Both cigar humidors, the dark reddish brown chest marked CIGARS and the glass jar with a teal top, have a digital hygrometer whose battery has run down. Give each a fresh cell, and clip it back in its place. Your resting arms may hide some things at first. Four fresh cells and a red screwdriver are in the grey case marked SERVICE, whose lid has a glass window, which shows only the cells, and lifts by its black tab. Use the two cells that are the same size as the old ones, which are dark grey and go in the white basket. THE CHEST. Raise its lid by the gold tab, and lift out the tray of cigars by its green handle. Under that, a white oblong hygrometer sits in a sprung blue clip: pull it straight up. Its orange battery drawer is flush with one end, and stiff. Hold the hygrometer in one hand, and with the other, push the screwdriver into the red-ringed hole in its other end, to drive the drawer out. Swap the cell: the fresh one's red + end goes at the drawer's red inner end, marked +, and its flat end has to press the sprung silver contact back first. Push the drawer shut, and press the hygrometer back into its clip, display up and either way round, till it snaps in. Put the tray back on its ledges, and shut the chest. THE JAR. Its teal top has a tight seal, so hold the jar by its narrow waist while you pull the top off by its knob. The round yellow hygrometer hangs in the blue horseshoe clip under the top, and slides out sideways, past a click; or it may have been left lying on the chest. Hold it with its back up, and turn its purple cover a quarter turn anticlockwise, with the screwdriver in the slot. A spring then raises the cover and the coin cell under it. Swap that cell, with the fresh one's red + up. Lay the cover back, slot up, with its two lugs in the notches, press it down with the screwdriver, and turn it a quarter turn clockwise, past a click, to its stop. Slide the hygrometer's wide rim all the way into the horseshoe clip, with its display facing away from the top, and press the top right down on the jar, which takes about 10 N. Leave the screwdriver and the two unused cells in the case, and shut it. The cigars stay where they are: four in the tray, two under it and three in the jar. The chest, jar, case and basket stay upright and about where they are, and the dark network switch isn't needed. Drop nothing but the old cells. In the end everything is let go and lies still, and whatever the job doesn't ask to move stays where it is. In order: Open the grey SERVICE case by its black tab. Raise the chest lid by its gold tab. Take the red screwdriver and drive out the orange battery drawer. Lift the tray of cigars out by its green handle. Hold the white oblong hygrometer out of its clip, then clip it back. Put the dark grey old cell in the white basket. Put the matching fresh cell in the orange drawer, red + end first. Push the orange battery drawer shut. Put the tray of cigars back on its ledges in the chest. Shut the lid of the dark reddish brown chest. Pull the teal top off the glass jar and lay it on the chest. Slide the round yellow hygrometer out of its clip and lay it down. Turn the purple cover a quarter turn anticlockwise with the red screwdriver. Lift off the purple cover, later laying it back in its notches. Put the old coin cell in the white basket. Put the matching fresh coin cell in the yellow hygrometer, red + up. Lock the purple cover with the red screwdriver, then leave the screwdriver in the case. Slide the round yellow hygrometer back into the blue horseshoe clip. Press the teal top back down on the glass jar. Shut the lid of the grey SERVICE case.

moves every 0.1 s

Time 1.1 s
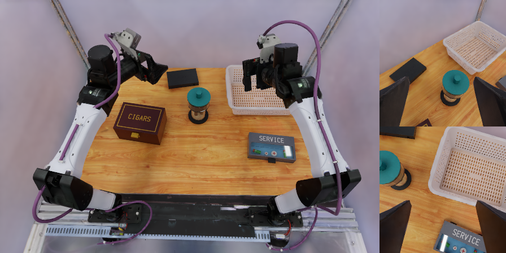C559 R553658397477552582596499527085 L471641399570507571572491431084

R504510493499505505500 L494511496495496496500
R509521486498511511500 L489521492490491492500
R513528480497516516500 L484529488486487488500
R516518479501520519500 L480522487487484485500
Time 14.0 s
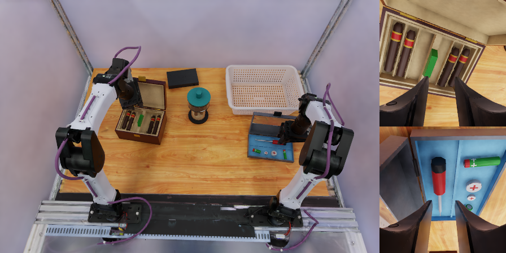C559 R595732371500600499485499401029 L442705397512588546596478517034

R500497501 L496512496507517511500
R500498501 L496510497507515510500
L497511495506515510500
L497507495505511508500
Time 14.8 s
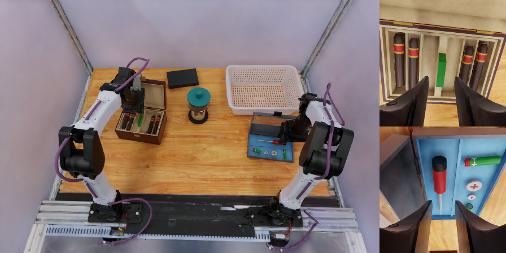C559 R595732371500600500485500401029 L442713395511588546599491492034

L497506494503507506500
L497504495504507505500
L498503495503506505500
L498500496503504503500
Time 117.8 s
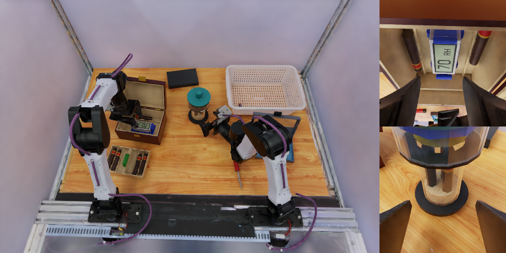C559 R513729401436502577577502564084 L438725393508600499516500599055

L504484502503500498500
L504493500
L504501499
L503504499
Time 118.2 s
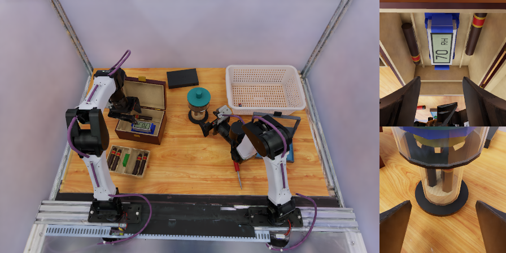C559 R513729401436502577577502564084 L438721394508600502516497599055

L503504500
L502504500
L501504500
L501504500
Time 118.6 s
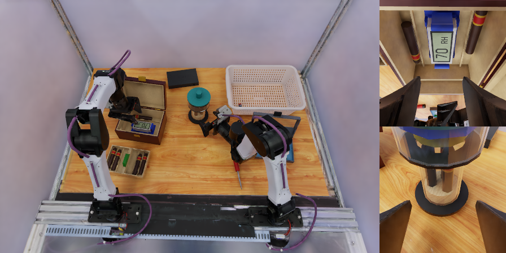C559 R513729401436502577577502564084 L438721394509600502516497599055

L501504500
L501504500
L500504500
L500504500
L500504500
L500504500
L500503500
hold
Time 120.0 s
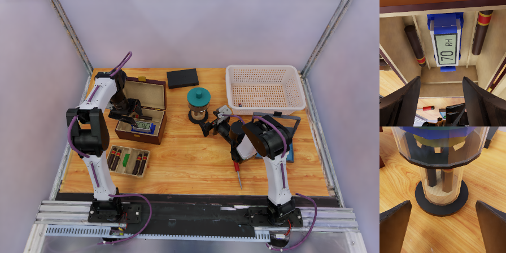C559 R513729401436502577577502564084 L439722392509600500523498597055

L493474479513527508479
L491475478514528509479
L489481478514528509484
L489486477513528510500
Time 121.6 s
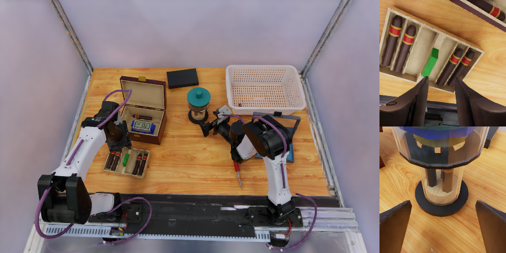C559 R513729401436502577577502564084 L431720355503594533596488525034

L494505498512521506500
L496505502512520506500
L497505503511519505500
L498507501511518504500
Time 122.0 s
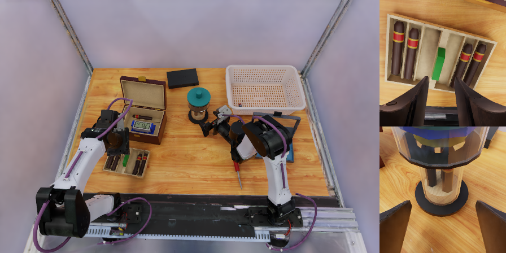C559 R513729401436502577577502564084 L430723352505592539600492506034

L499503502510514503500
L499501506510512502500
L499502507509511502500
L499504505508511502500
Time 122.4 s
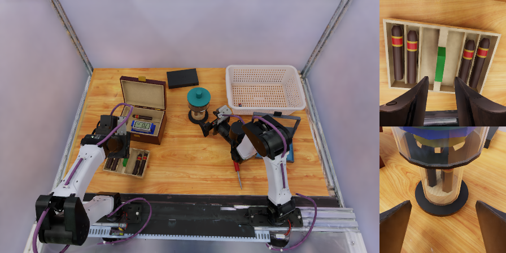C559 R513729401436502577577502564084 L429725351507591542600495493034

L498505504508511502500
L498504504509511502500
L498502506508508501500
L499499507508506501500
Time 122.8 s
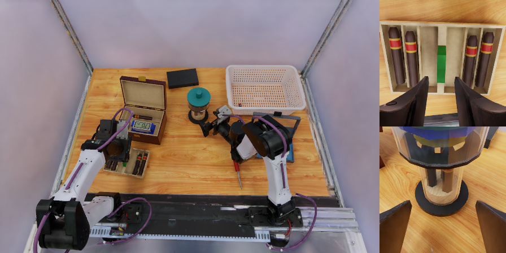C559 R513729401436502577577502564084 L429727349509590543599497485034

L500497508507503500500
L500497508506502500500
L500497507505501499500
L500497507505501499500
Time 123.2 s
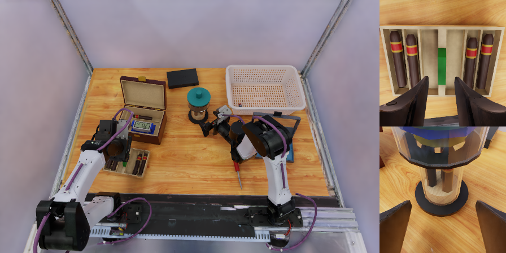C559 R513729401436502577577502564084 L429727350510589545598498483034

L500497505504501499500
L500498504
L500498502
hold
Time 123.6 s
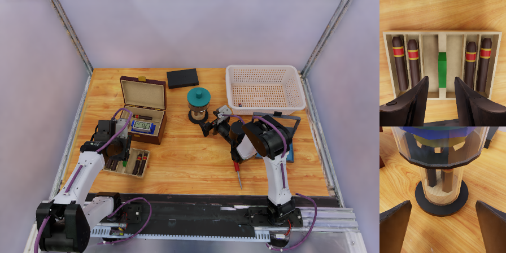C559 R513729401436502577577502564084 L429726352511587548598498482034

hold
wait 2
L500509498
L500515497
L500517497499499500500
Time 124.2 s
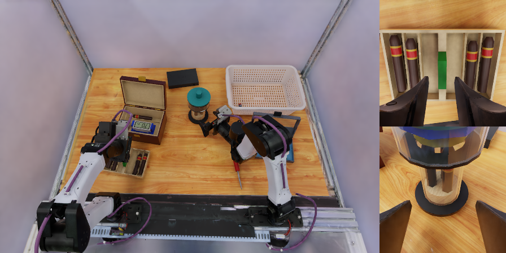C559 R513729401436502577577502564084 L429728351511587548598497482034

L500515499
L500511503
L500511503
L500511503
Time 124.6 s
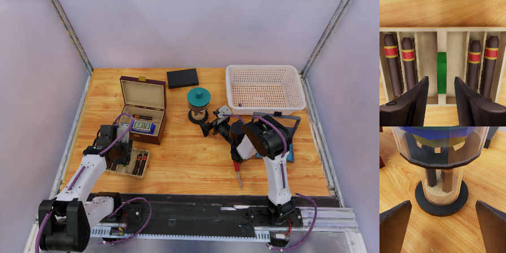C559 R513729401436502577577502564084 L429733350511587547598497482034

L500510504
L500510504
L500510505
L500507504
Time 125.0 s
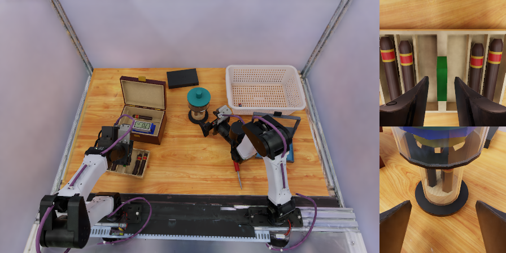C559 R513729401436502577577502564084 L429735351511587547598497482034

L500504503
L500502502
L500502501
L500502500
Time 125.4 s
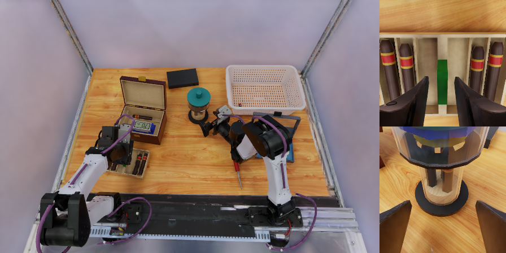C559 R513729401436502577577502564084 L429736351511587548598497482034

hold
L500502499
L500502499
hold
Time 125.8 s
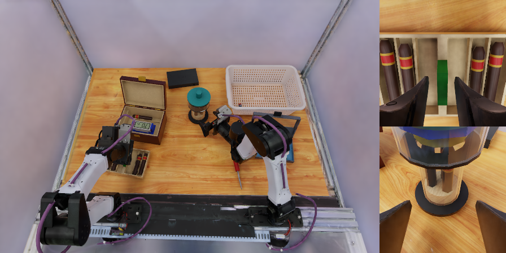C559 R513729401436502577577502564084 L429736351511587548598497482034

hold
hold
hold
L500500500500499501466
L500500500500499501466
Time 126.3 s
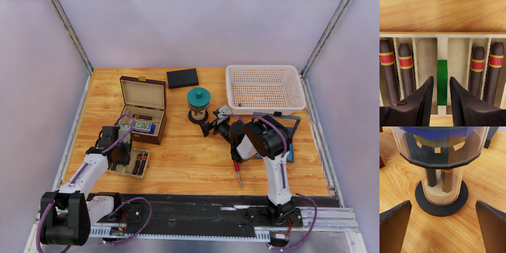C559 R513729401436502577577502564084 L429737351511587548598497483017

L500500500500500501478
L500500500500500500489
L500500500500500500489
L500500500500500500489
L500492500
L500485500
L500478500
L500470500
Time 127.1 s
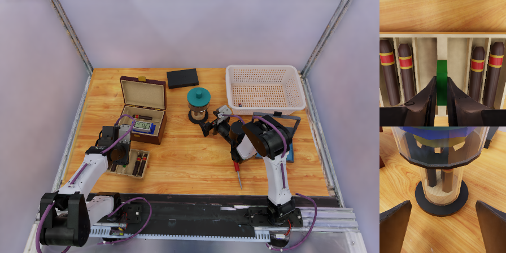C559 R513729401436502577577502564084 L429736350511588546599497483012

L499450513503500500490
L498432526506500500490
L501423538507500500490
L504425542506501499490
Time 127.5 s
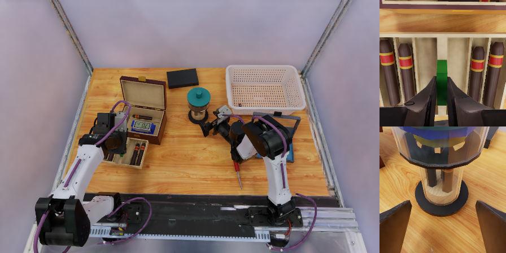C559 R513729401436502577577502564084 L429718358511586550599498483012

L510440544503501499490
L515451547502500499490
L519468547503500500490
L520480546505500500490
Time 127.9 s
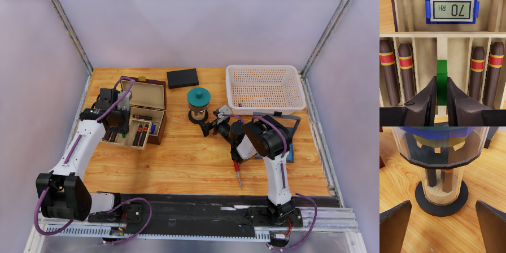C559 R513729401436502577577502564084 L433708371512586550598497482012

L516489541506499500490
L510487533507499499490
L508487533509499499490
L507487532511499499490
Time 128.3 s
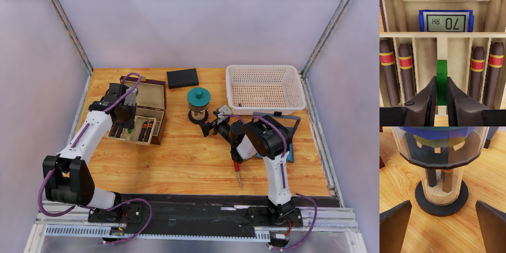C559 R513729401436502577577502564084 L437711378512587548598497483012

L508490532511499499490
L508491531510500499490
L506491528510500499490
L505490525509500500490
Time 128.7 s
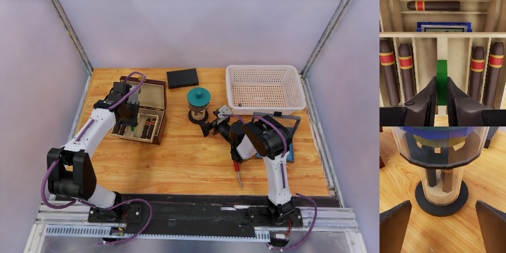C559 R513729401436502577577502564084 L439714382512586550598497483012

L505488523509500500490
L505489521508500500490
L504490521508500499490
L504490521508500499490
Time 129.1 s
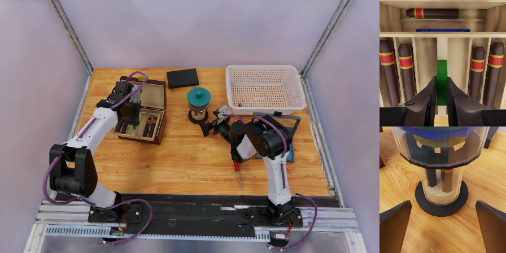C559 R513729401436502577577502564084 L440715385512585551598497483012

L503488519508500499490
L503487516507500500490
L502486513507500500490
L502486512506500500490
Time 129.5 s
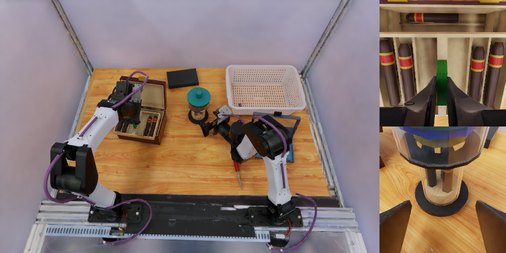C559 R513729401436502577577502564084 L440716386512585552599497483012

L501486512506500500490
L501486512506500500490
L501487512506500500490
L501487511505500500490
